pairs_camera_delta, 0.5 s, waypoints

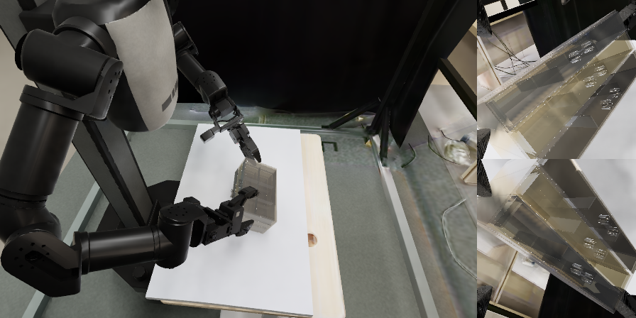R 61 153 903, 62 -9 78, 19 -95 -26, 92. L 75 24 1017, 52 85 -7, -10 14 98, 92. Camera 908, 0 -67 -75

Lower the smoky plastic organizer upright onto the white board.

R: position x=-13 y=+0 z=+16 rotation rx=+1.5 ry=-0.5 rz=-0.1 | L: position x=-12 y=+13 z=+3 rotation rx=-1.0 ry=+0.4 rz=+1.4
